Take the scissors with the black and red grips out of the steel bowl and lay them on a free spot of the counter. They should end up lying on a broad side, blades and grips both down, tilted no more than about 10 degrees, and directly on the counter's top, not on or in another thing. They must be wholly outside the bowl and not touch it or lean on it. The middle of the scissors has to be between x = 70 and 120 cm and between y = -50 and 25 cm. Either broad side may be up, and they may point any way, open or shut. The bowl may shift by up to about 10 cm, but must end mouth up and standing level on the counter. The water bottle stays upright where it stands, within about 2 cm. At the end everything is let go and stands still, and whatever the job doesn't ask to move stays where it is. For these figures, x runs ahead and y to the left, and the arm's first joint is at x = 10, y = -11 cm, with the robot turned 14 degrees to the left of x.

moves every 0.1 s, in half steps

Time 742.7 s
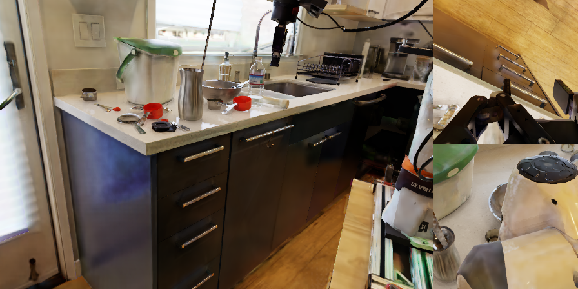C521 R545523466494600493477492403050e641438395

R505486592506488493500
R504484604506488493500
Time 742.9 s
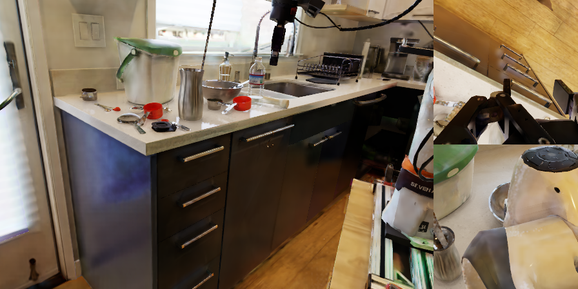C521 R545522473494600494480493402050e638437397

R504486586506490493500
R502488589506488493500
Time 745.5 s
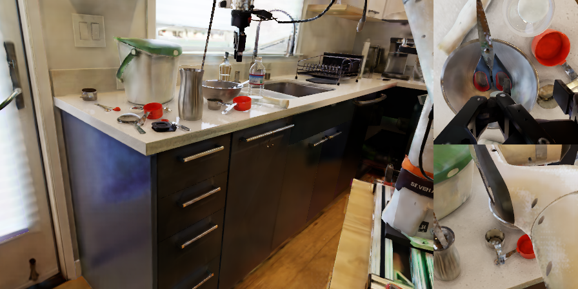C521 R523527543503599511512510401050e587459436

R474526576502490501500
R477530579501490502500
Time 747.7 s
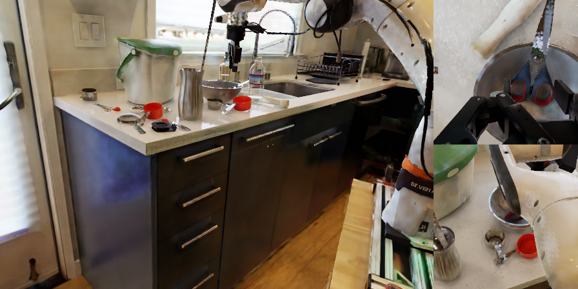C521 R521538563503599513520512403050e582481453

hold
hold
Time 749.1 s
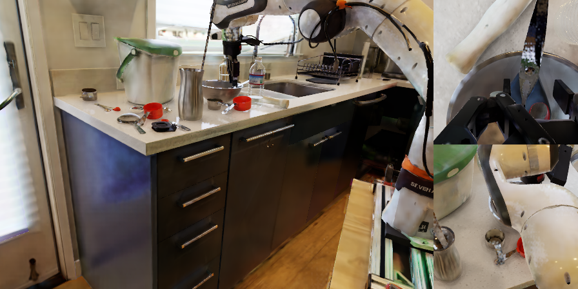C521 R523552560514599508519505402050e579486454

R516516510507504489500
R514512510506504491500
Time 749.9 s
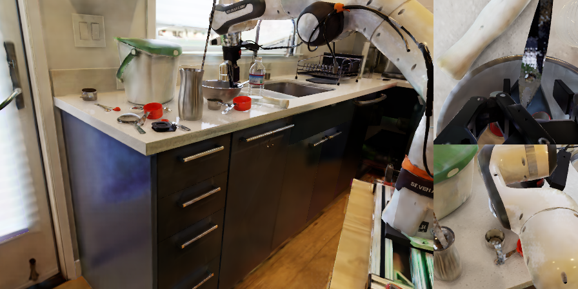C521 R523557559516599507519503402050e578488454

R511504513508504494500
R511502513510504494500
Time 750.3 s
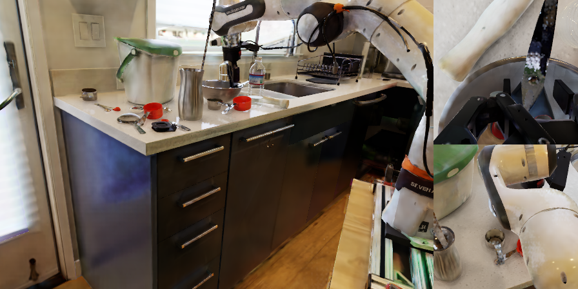C521 R524557560516598508519505402050e578488454

R508500508508504494500
R506500502505502495500
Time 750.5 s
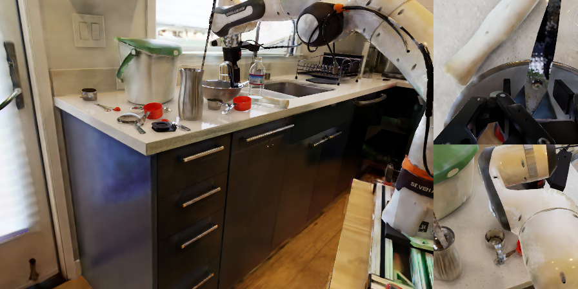C521 R524557561518598510518506402050e578488454

hold
hold
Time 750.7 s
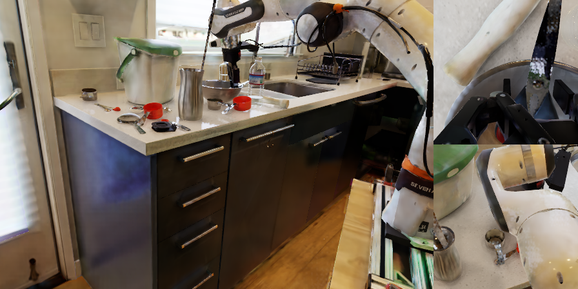C521 R524558561519598511518507402050e577488454

R503498497
R503494497
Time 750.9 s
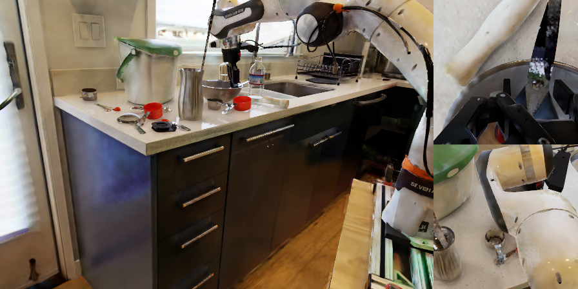C521 R524558561519598511518508402050e577488454

R503494497
R501494496
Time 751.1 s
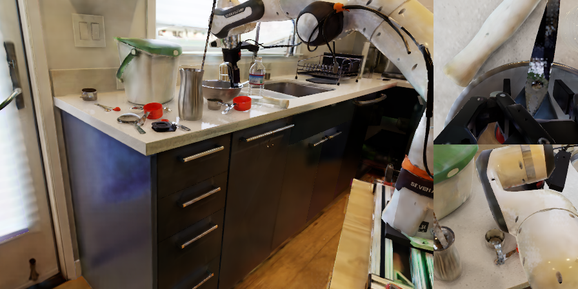C521 R525558561519598511518508402050e577488453

hold
hold
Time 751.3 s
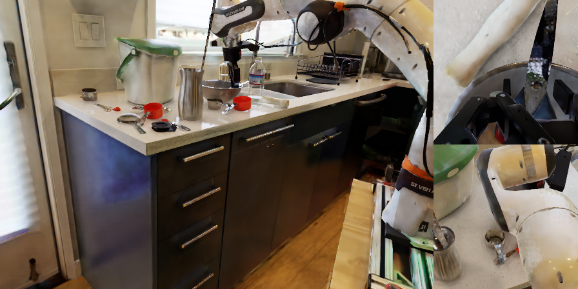C521 R525557561519598511517508402050e577487453

hold
hold
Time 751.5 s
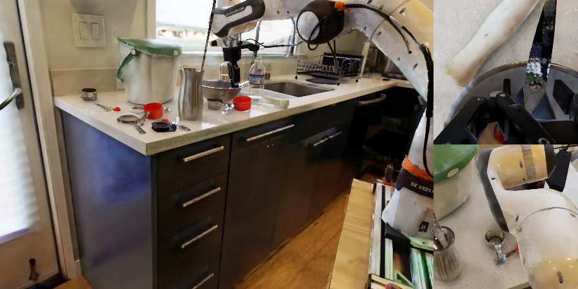C521 R525557561519598511517507402050e577487453

hold
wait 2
R499500502498500501460
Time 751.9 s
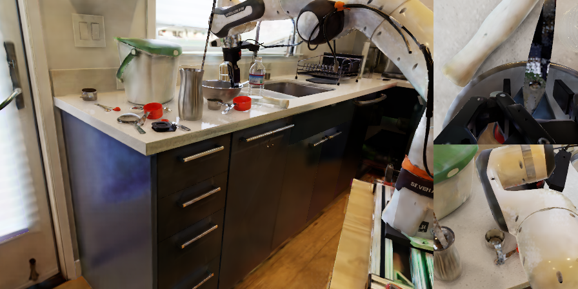C521 R525557561519598511517507402048e577487453

R499500502498500501460
R499500502498500501460
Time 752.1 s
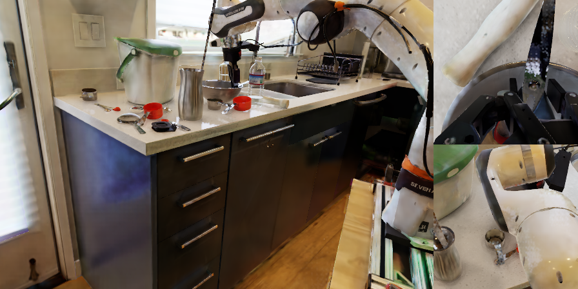C521 R525557561519598511517507402037e577487453

R499500502498500501463
R499500502498500501465
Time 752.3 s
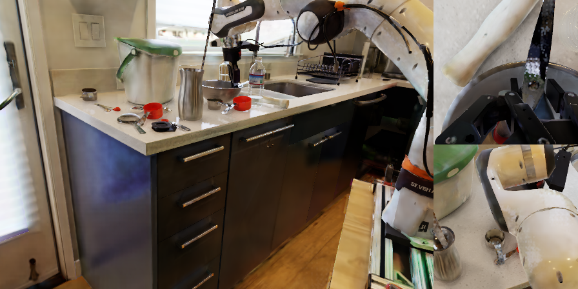C521 R525557561519598510517507402035e577487453

R499500502498500501466
R499500502500500500466
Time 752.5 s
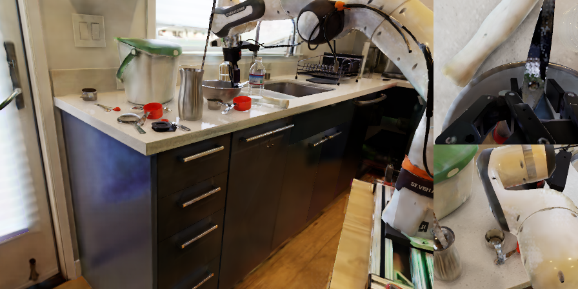C521 R525557561518598510517507402035e578487453

hold
hold
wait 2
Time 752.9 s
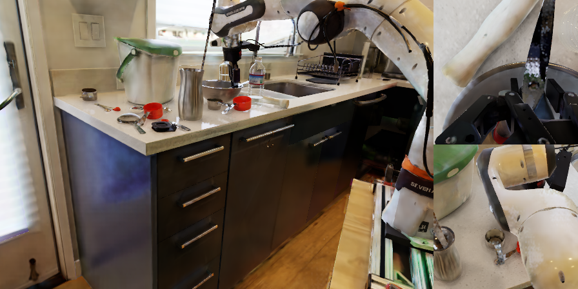C521 R525557561518598510517507402034e578487454

hold
hold
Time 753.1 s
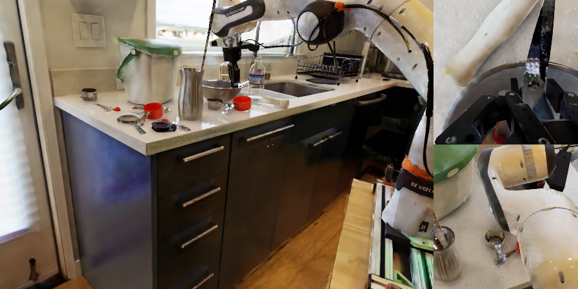C521 R525557561518598510517507402034e578487454

R498472501501502504490
R498442501501504511490
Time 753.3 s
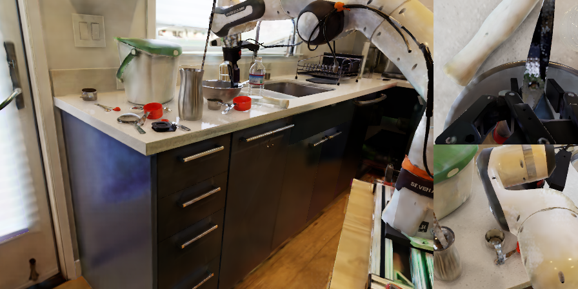C521 R524556561518598511517508402034e578487454

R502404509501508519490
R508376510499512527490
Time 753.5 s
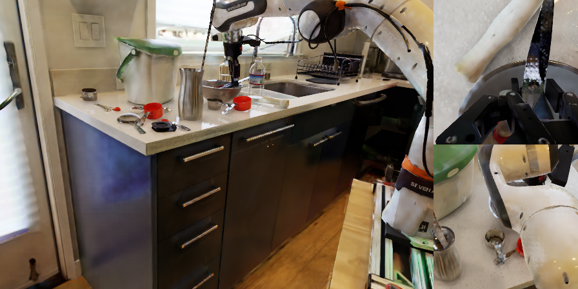C521 R525550563515598512516510402028e579486454

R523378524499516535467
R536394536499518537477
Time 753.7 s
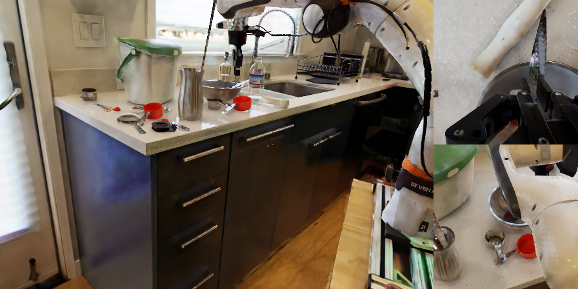C521 R527540566508599513511512401009e582482455

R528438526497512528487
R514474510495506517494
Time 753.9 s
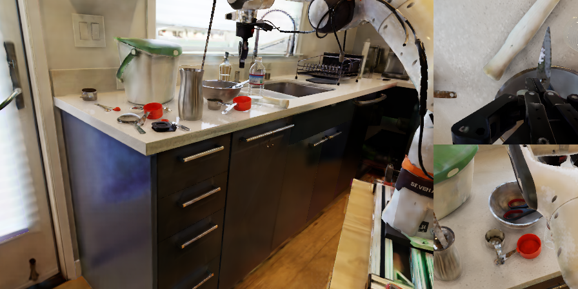C521 R531534569502599513507513401000e586480456

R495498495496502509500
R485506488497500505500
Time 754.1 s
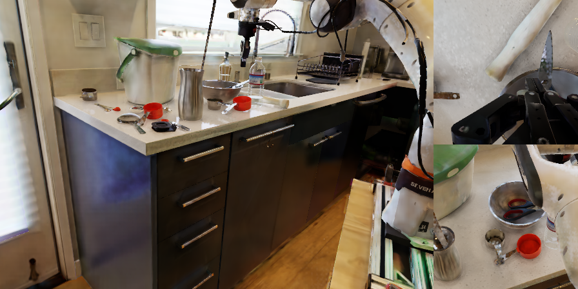C521 R531534570501599512506512401000e587480456

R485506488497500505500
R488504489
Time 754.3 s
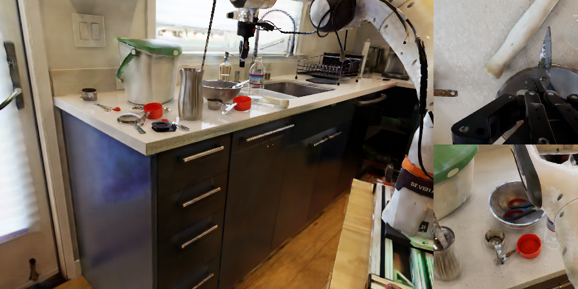C521 R530534569499599512506512401000e586480456

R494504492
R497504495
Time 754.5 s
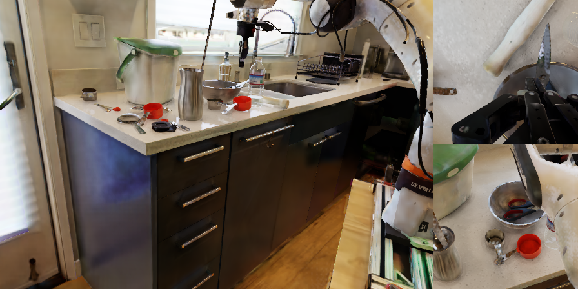C521 R529534569499599511506511401000e586480456

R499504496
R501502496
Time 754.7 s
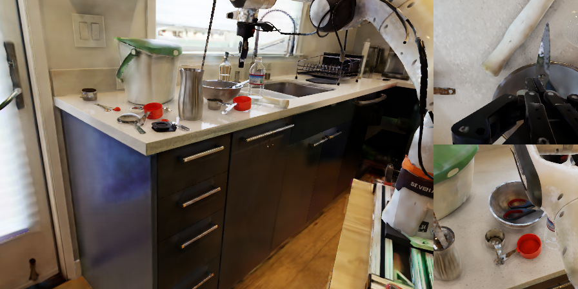C521 R529535568498599511506511401000e586480456

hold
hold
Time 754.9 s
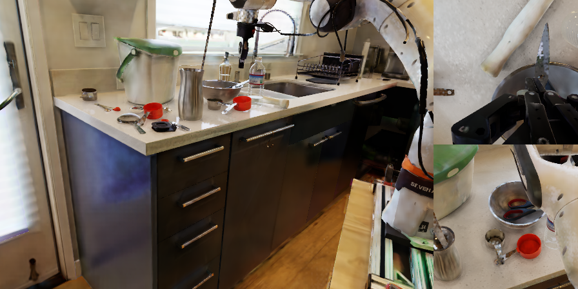C521 R529535568498599510506511401000e586480456

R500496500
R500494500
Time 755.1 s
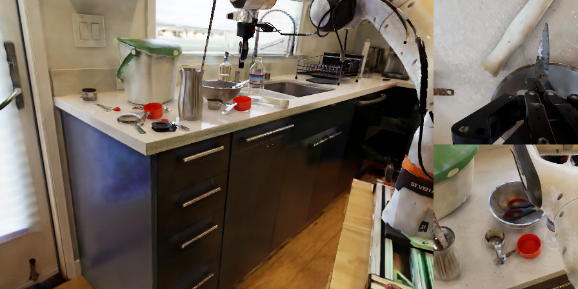C521 R529535568498599511506511401000e586480456

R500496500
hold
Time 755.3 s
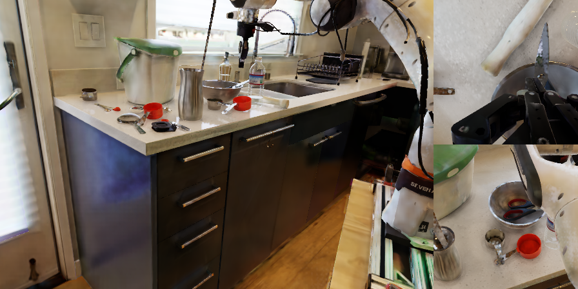C521 R529534568498599511506511401000e587479456

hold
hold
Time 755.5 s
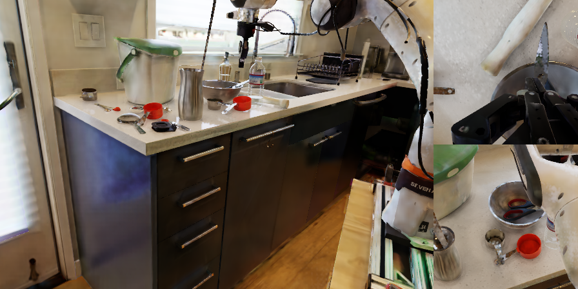C521 R529534568498599511506511401000e587479455

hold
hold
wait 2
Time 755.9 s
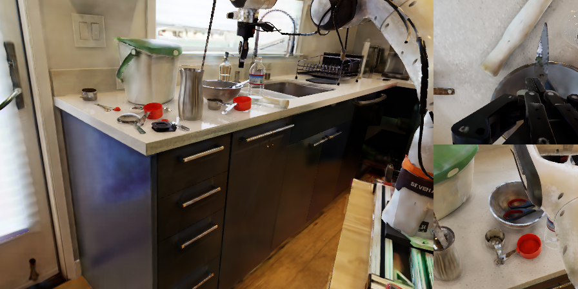C521 R529535568498599511506511401000e587479455

R490510491501496496540
R479518484500492494540
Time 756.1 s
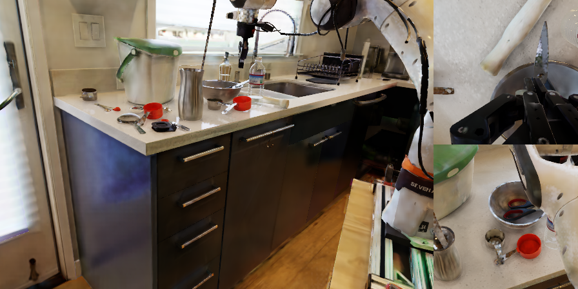C521 R528535567498599511506511401008e586479455

R475524479500490492540
R483520485500490492535
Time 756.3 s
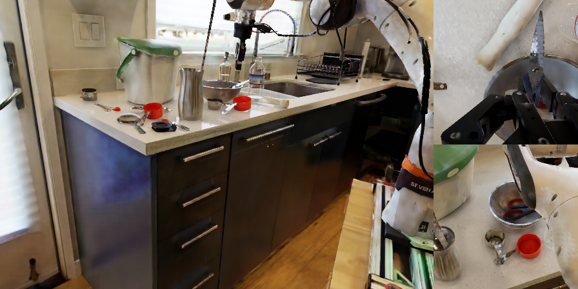C521 R525537565498600510508510401027e585479454

R492518492501490490525
R499516498503490490516
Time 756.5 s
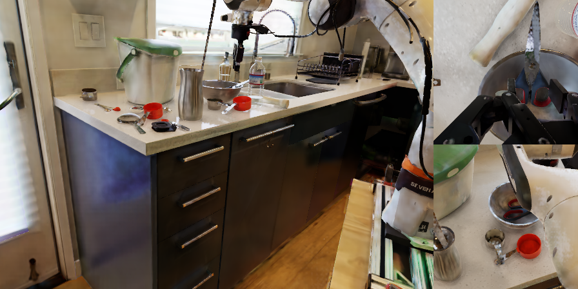C521 R524537564499600509509509401044e584479454

R500516500503490490507
R500518500503490488500
